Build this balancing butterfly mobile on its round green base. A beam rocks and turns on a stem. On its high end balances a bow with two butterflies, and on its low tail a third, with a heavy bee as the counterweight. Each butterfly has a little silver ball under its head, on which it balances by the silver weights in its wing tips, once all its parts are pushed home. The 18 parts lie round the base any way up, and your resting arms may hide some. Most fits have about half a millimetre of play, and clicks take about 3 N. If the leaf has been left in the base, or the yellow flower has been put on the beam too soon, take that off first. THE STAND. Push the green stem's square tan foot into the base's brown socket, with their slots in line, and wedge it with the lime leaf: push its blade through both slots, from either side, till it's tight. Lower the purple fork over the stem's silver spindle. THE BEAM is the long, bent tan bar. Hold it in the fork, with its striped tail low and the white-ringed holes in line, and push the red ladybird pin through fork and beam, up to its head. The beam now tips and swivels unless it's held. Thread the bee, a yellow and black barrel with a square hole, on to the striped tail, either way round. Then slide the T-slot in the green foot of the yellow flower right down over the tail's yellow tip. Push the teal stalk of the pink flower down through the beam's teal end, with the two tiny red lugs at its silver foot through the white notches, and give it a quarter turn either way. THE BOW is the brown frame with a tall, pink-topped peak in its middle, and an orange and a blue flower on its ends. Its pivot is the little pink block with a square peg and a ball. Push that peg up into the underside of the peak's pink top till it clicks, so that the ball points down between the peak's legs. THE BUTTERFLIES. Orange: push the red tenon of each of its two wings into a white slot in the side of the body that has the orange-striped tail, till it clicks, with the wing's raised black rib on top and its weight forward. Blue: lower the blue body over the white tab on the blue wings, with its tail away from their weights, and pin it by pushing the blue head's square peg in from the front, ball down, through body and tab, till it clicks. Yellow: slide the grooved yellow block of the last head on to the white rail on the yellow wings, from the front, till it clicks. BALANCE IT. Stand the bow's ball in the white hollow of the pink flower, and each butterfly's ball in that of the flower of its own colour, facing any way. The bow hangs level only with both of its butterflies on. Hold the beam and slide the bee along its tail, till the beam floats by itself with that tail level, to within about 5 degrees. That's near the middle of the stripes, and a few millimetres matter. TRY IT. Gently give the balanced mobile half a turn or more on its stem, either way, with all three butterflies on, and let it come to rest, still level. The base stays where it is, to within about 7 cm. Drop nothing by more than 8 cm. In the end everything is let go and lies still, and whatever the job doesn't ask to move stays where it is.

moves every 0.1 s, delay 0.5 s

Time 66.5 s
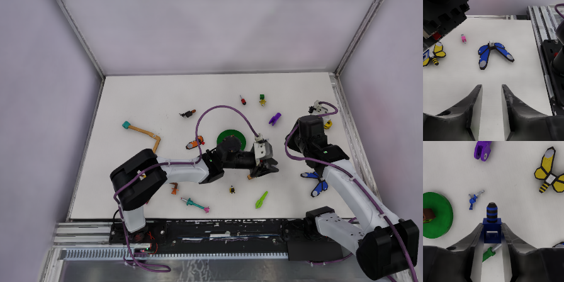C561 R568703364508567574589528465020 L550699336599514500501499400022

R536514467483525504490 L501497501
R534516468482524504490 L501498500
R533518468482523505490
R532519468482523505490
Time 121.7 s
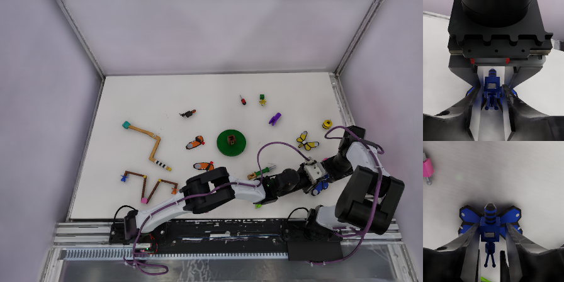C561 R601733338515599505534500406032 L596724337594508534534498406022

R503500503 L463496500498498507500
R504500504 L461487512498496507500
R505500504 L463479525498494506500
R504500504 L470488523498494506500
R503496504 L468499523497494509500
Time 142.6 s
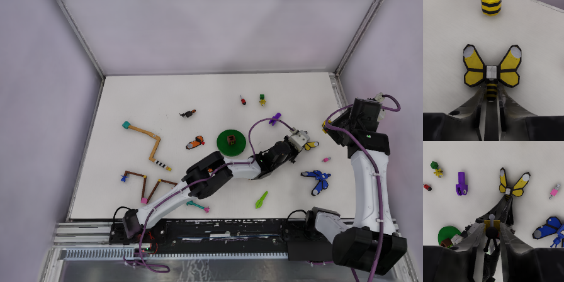C561 R593685364518570569566543439017 L586735375579517558559500419011

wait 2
R489499507499500506490 L500487500
R478498513499500512490 L499474500
R469499519498500516490 L487468505503502502490
R464496524499500519490 L474463509505504504490
R467491523501501518490 L466459511507506504490
R468491523502501518490 L462456516510507503490
R468492523502501519490 L463454516512509502490
R468493524502501518490 L466456511514511501490
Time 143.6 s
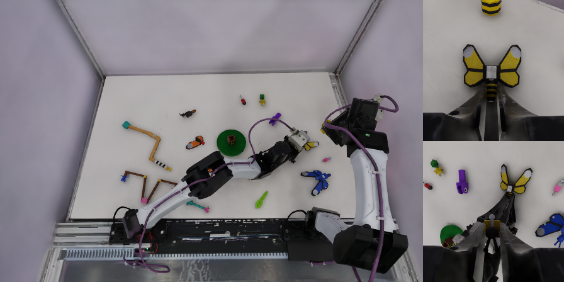C561 R588688366513574566562546436017 L585735375579519558559501419012

R467493526502501519490 L467456509515513501490
R466492529503501519490 L467454509516514500490
R467491529504501519490 L468454508516514500490
R466492531505501519490 L467453509518514500490
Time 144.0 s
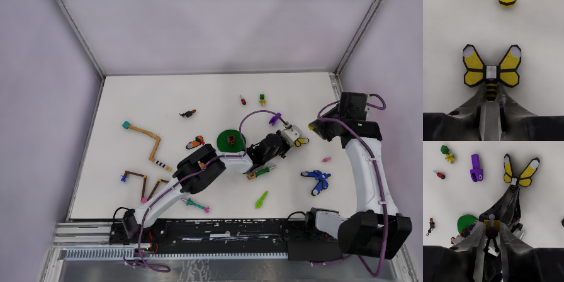C561 R580690370501578563553553434017 L572731381580524555555509417012

R465494531505500519490 L466453509519514500490
R465495530505500519490 L468456506518515500490
R463501530504500520490 L466458506519516501490
R461505530503500522490 L465459506520517501490
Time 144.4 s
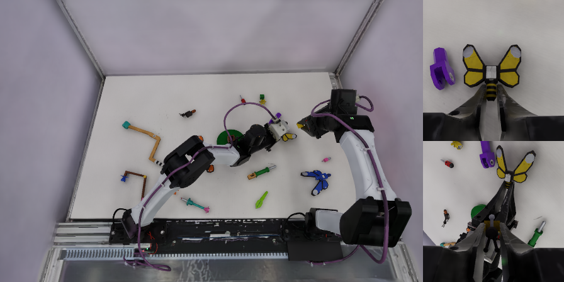C561 R571693375490579560542558431017 L559726386583524550546519413012

R465507525502500519490 L471463502519515500490
R464512525501500520490 L472464501520516500490
R463512526501500521490 L474466499521516500490
R466510524502500519490 L479469496519515500490
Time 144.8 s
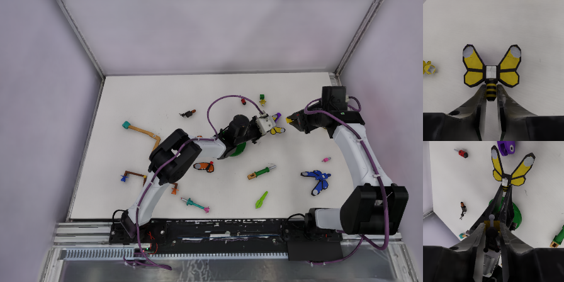C561 R564694381480576561533564431017 L549721390587523544537529412012

R467511522502499518490 L480470496519514500490
R470507520503499516490 L485471495518514499490
R472504519503499515490 L487474493517513499490
R475504516503499513490 L489476493515512499490
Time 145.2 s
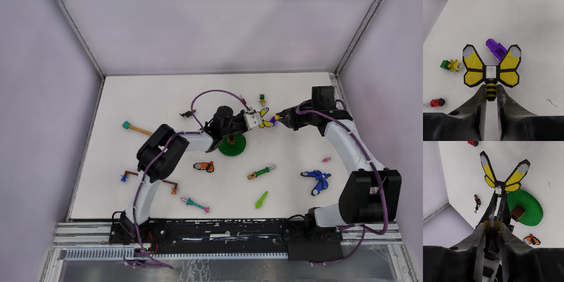C561 R554700388467573560519568429017 L538716394591520536525543413011

R480502512503499510490 L491478492512509499490
R482499508503498507490 L493478492512509499490
R482497506503498505490 L495479491511508498490
R482497505503498504490 L494481492511508498490
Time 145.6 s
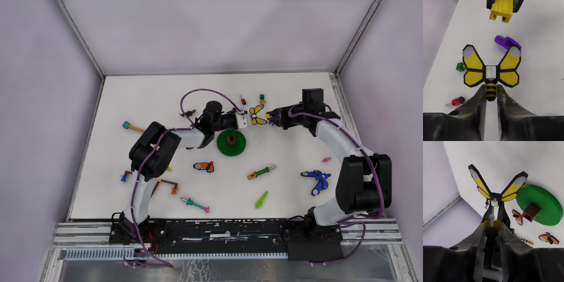C561 R547704392459569560509569428017 L532713396594518530516554417011

R482499504502498503490 L493482493511508499490
R484501503501498503490 L493482493511508499490
R485502503 L493482493511508499490
R489502503 L496483492509506498490
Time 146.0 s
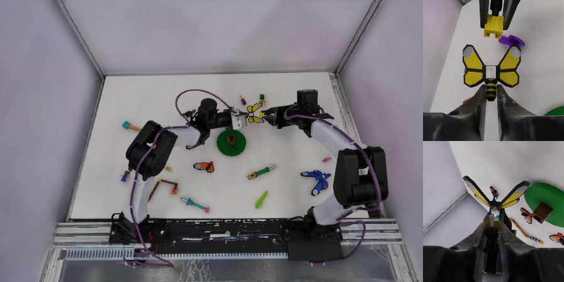C561 R543705394456566561505570429017 L530711397595516525511561421011

R492502504 L497484492507505498490
R494501504 L499485491505504498490
R495501504 L499485491504503498490
R496501504 L499486492504503498490
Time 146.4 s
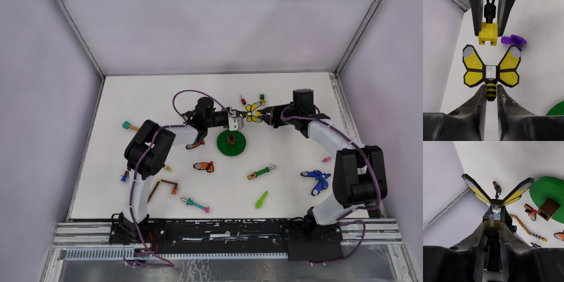C561 R540705394454564561504570429017 L528710397596515522507566425011

R496501504 L499486492504502498490
R496501503 L499486493503502498490
R497500502 L499489496503501499490
R498498502 L500493498
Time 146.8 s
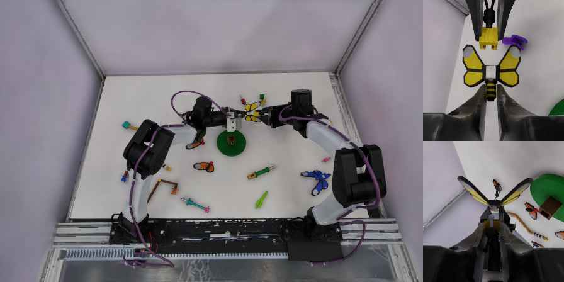C561 R539705394453564561503570429017 L528710397597515520505568426011

R500498501
L500505500
L500506500
L500505500
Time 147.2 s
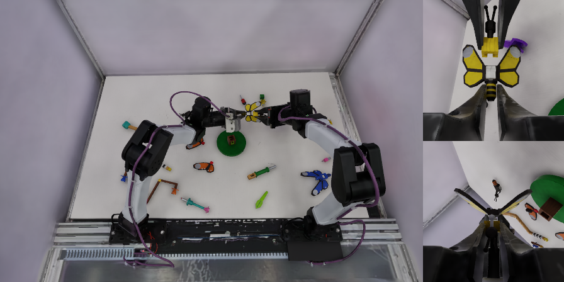C561 R538706394453564561504570429017 L528706395597512519505570428011

L500505500
L501505500
L501505500
L500505500
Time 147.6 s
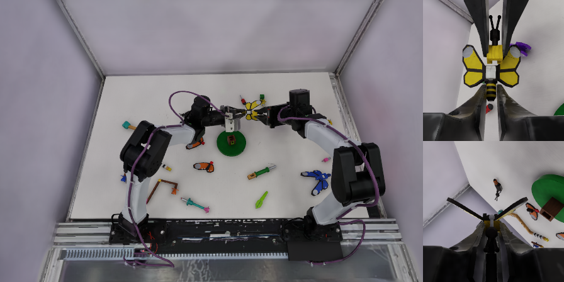C561 R538705395453563561504571429017 L528705395597512519505571429011

L501505500
L500505500
L500505500
L500504500
L500504500
L501503500
L501503500
L500503501
R498499501 L500502501
R495499502 L500502501
R495499502 L500502500
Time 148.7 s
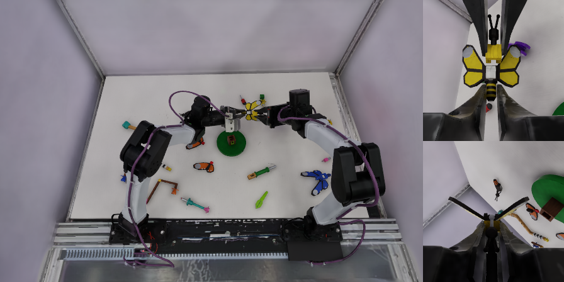C561 R538705395453563561504571429017 L528705395597512519505570429011

R495498502 L500502501
R496498502 L500502501
R497498502 L500502500
R497498502 L500502500
R497498502
R497498502
R498498502
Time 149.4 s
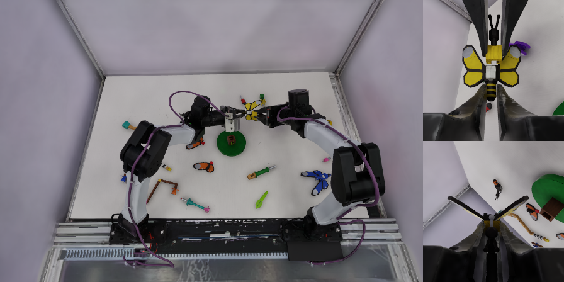C561 R537705395453564561504571429017 L527706395597512519505570429011

R499498502
hold
hold
hold
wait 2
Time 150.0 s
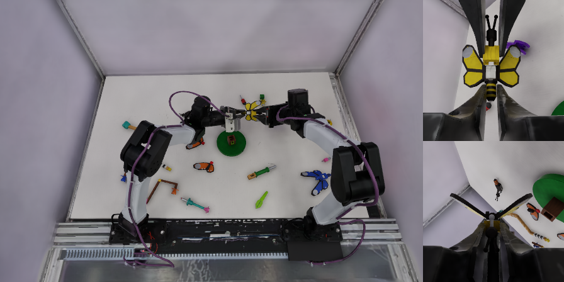C561 R537705395453563561504571430017 L527706395597513519505570429011

R500503499
R500504500
R500504500
R500503500
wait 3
R499500500
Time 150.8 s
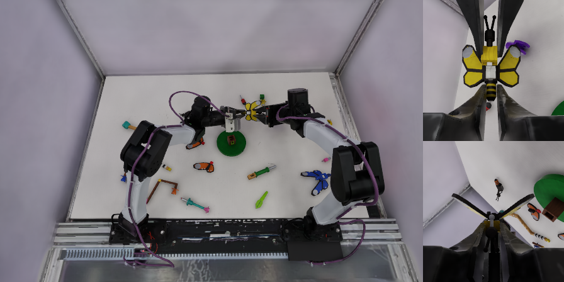C561 R537705395453564561504570429017 L527706395597513519505570429011

R497500500
R496500500
R496500500
R496500501
R495500501
R496500501
R496500501
R498500501
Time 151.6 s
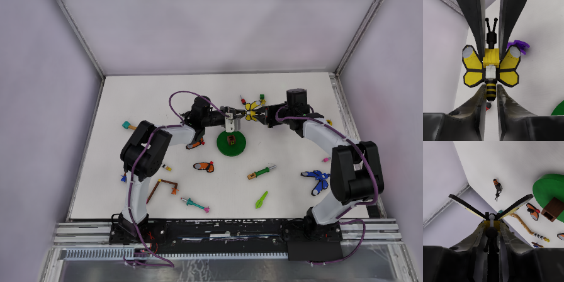C561 R536706395453564561504570429017 L527706395597513519505570429011

hold
hold
hold
R496499500
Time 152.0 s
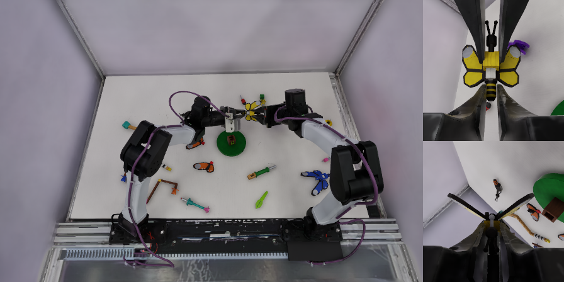C561 R535706395453564561504570429017 L527706395597513519505570429012

R493499499499499500490
R494500499
R493499499
R491499499499498501490
R491498499
R489498498499497501490
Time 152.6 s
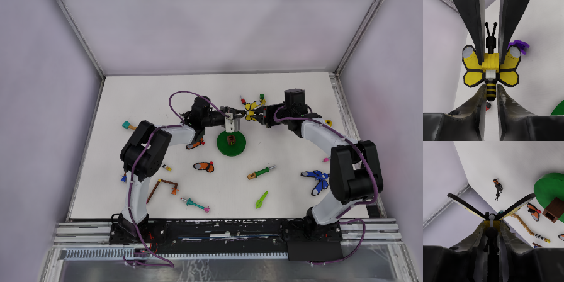C561 R534706395453564561504570429017 L527706395597513519505570429012

R486498497499496501490
R487498496499496501490 L501498500
R488498496499496501490 L502498499
R489498495499496501490 L503498498
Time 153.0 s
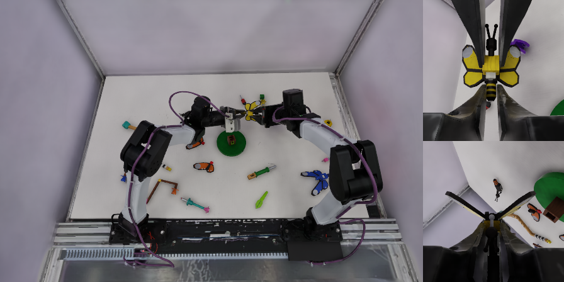C561 R533706396453564561503570429017 L527707396597513520505570429012

R489498495499496501490 L503498498
R489498494499496502490 L503498498
R489498494499496502490 L503498498
R490498495499496502490 L502498499
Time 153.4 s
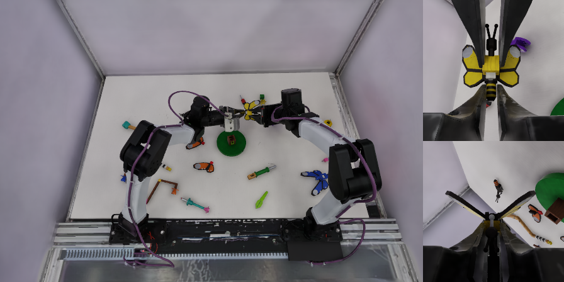C561 R533706396454564561504570429017 L526707396597513521506570429012

R493498496499497502490 L502498500
R494497496499497502490 L501498500
R494497496499497502490 L501498500
R494498496499497502490 L501498500
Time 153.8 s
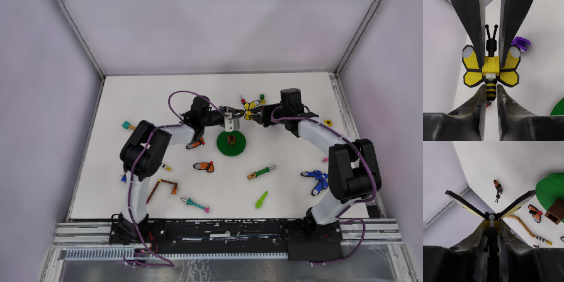C561 R532706396454564561504570429017 L527707396597513520505570429012

R495498496500497502490 L501498500
R495498496500497502490 L501498500
R495498496500497502490 L501498500
R495498496500497502490 L501498500
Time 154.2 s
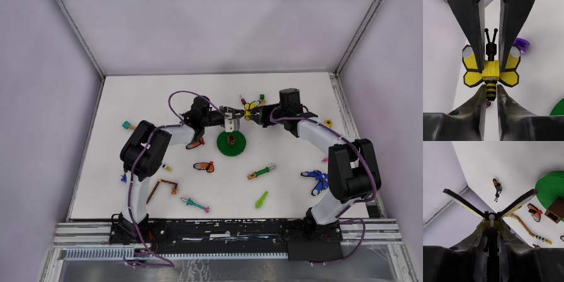C561 R531706396454565560504570429017 L527707396597513520505570429012

R497498498500498501490 L501499500500501499514
R499499499500499501490 L500499500500500500511
L500499500500500500511
R502500502
R502500501
R502500502
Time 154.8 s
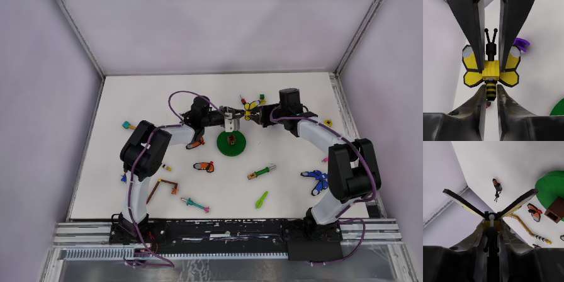C561 R531706396454565560504570428017 L527707396597513520505570429012

R502500502
R502500502
R502500502
R502500501
R502500501
R502499501
R502499501
R502499501
R502499501
R502500501
hold
R501499501
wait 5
L489499498
R500500500 L477497496
L471497495
R502500501 L467497493
R517508499493502497490 L473497498
R530516496487502495490 L479498502
R542523491480502493490 L485499503
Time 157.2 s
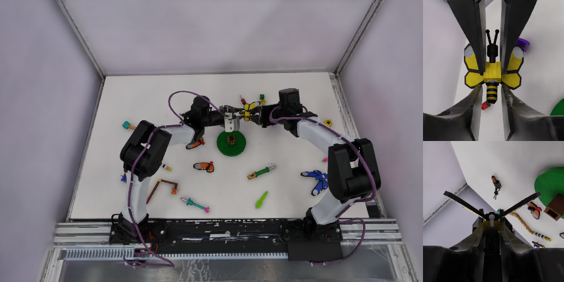C561 R530706395452565559505569428017 L526707396597513520505570429022

R550529487475501492490 L487500502
R540528484478501493490 L487500503
R537531478476499493490 L487500503
R537531474474498493490 L488499504
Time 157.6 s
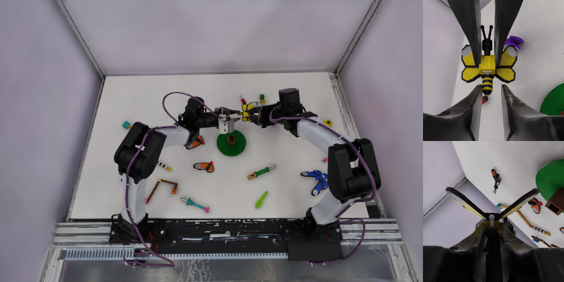C561 R531706394448566555506567426017 L522706393598513517504569428022

R531525478477498494490 L492497504
R537526477476499494490 L497497502
R539528472473499494490
R532523473476499495490
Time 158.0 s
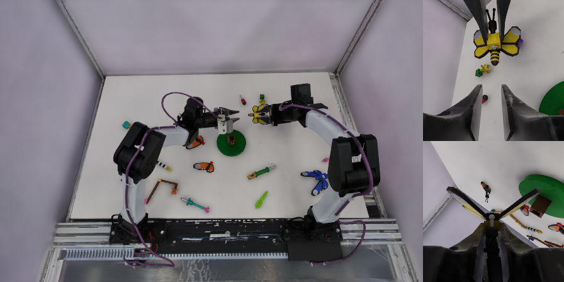C561 R542711393452576543508553416017 L520706393597514518504569428022

R537525472474499494490 L501502499
R537524468473498494490
R532520470476498495490
R533522470476499494490
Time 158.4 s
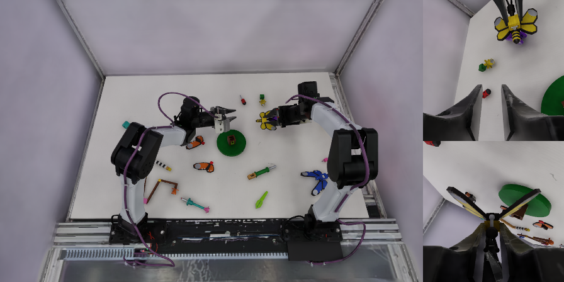C561 R551716391454584529512538408017 L518705394597513520505570429022

R530521468477498494490
R528520470478498493490
R527518473479499493490
R522514474482499494490
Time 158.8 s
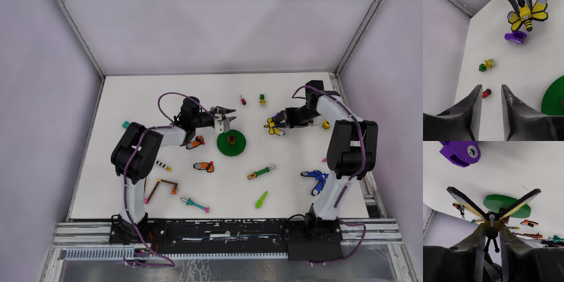C561 R559721389455588516514525404017 L518705394597513520505570429022

R516513476485500494490
R513513478488500495490
R511515479489500495490
R511517479489501495490
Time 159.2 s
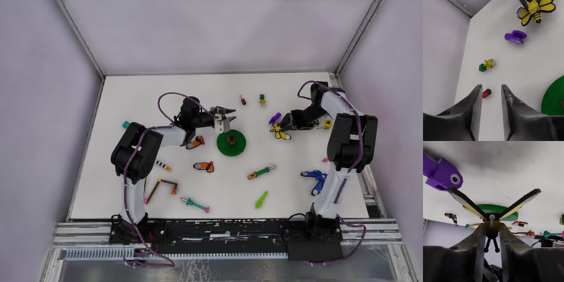C561 R565726387456590504516513402017 L518705394597513520505570429022

R511520479489501495490
R511521479489501495490
R511521479489501495490
R511519479489501495490
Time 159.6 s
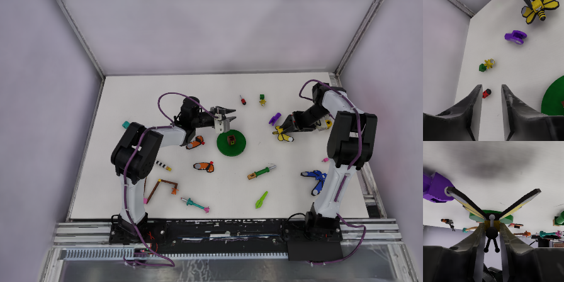C561 R566727386457590502517510402017 L518705394597513520505570429022

R510516478489501495490
R510514478489501495490
R510513478489501495490
R510513477489501495490
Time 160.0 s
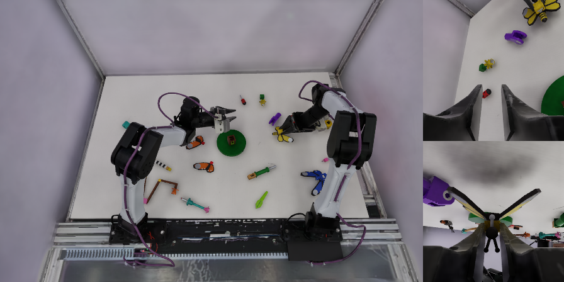C561 R566729386457590502517510402017 L518705394597513520505570429022

R510513477488501495490
R509511480489501496490
R507507485492501497490
R504503489495501498490
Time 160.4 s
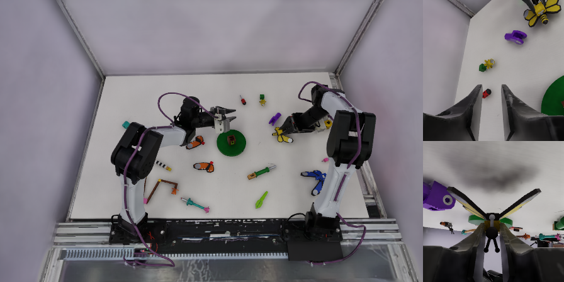C561 R566729386457590502517510402017 L518705394597513520505570429022

R501500493497500500490
R499498497
R499496501
R499496503
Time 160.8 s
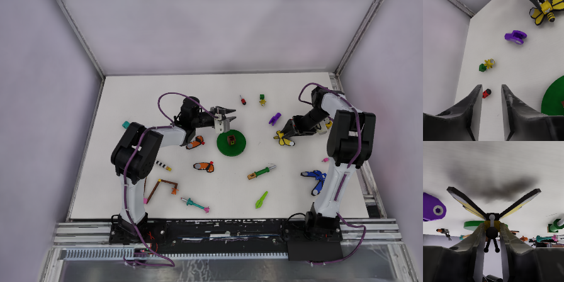C561 R569733382461592496517502401017 L518705394597513520505570429022

R499497504
R499497504
R499497504
R499497504
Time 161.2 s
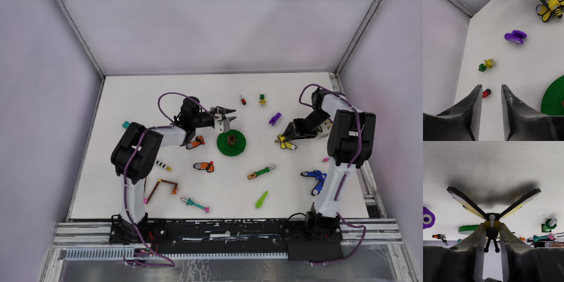C561 R569733380461592493517499401017 L518705394597513520505570429022

R500497504
R500497504
R500497504
R499497503
R499498503
R499499502
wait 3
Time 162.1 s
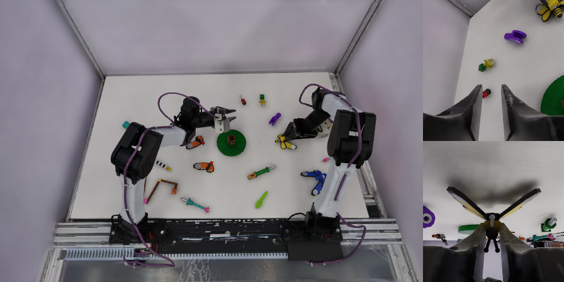C561 R569733381461592493517500401017 L518705394597513520505570428022

hold
R499502501500497498490
R498504501500493496490
R498505501500493496490
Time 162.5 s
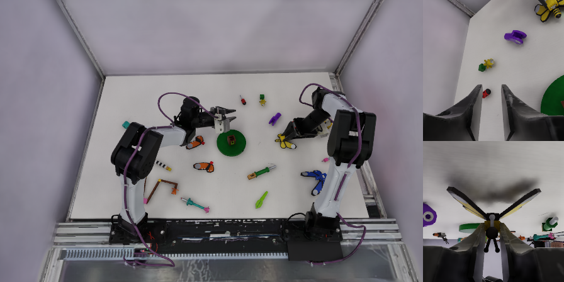C561 R569733381460592494517500401017 L518705394597513520505570428022

R499509497499494496490
R499512492496496496490
R498512492496497497490
R498511492496497497490
R498511492496497497490
R499510492496497497490
R499510492496498497490
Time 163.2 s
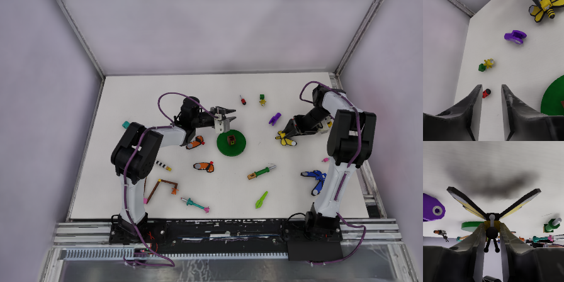C561 R569731383461592496520504402017 L518705394597513520505570428022

R499509493496498497490
R499507494497499498490
R500504495
R500502495
R500501496
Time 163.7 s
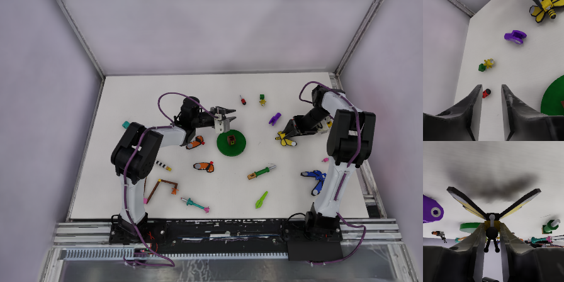C561 R569733383462593495521503402017 L518705394597513520505570428022

R500501496
R500501497
R500501497
R500501497
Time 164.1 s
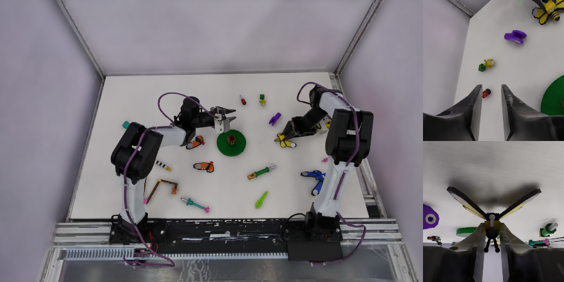C561 R569734382464593493523501403017 L518705394597513520505570428022

R500501497
R500500498
R500500498
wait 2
R500500498499500500514
R500500498499500500513
R500500498499500500512
R500498503
R501497507
R501497507
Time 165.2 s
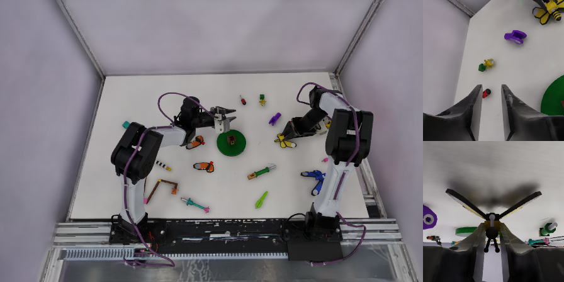C561 R568734382463593493522501403017 L518705394597513520505570428022

R501497507
R504490508503500500500 L491504505495496503511
R508483509503501500500 L481507510489491506511
R512474502 L473510515484487509508
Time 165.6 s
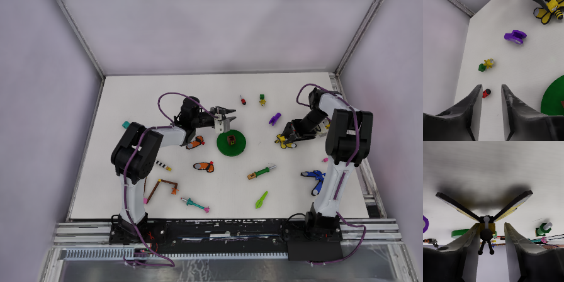C561 R568735380464593489523498403029 L518705394597513520505570428022

R514468493 L466507520482484510500
R514465478 L462500522482482510500
R514459471 L462496521482482510500
R511454472504499500500 L463497519482482510500
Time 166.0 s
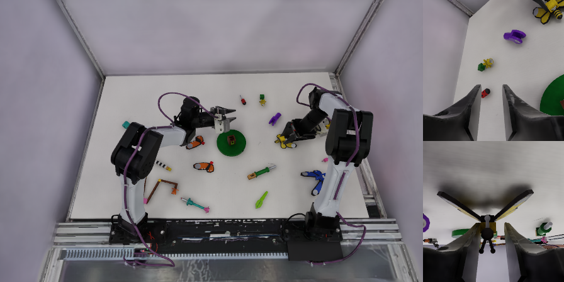C561 R569734381464593490523499403029 L518708394597516520504567426032

R508455474 L463500517480482510500
R502467494 L462503515480481510500
R498478510 L461504514479481510500
R497484523 L461505514479481511500
